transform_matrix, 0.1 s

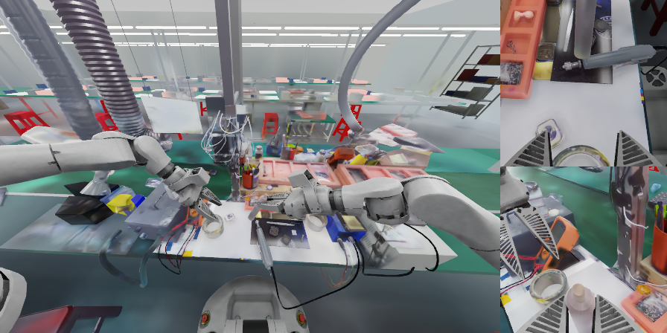R 390 -25 229, 42 71 -57, 78 -60 -16, 24. L 402 159 156, -1 -53 -85, -100 2 0, 64. Base. Camera 52 25 655, 80 -1 -61, 0 -100 1
right matrix: 0.456 0.785 0.421 0.390 0.377 -0.598 0.708 -0.025 0.807 -0.164 -0.568 0.229; gripper: 0.024
left matrix: -0.017 -1.000 -0.009 0.402 -0.848 0.019 -0.530 0.159 0.530 -0.001 -0.848 0.156; gripper: 0.064
base: 0.000 0.000 0.000

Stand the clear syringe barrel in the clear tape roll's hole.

right matrix: 0.459 0.792 0.403 0.397 0.406 -0.590 0.698 -0.009 0.791 -0.157 -0.592 0.226; gripper: 0.013
left matrix: -0.016 -1.000 -0.008 0.403 -0.849 0.018 -0.528 0.159 0.528 -0.001 -0.849 0.156; gripper: 0.065
